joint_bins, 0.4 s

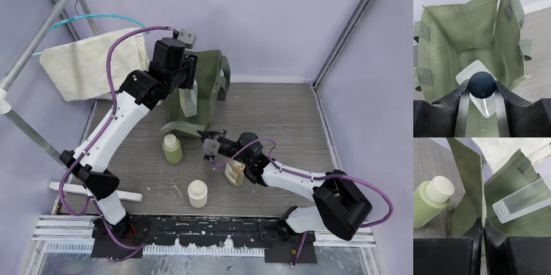R joints 43 78 35 44 -24 -46, 281 20 229, 39 92 1, 64 -28 72, 3. L joints -38 101 122 -47 -19 -6, 413 61 380, 87 -25 -42, -29 -96 -4, 33. Camera -146 -9 909, 52 0 -86, 2 -100 0

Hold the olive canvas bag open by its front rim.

128 128 128 128 128 128 0 133 149 132 141 133 129 0
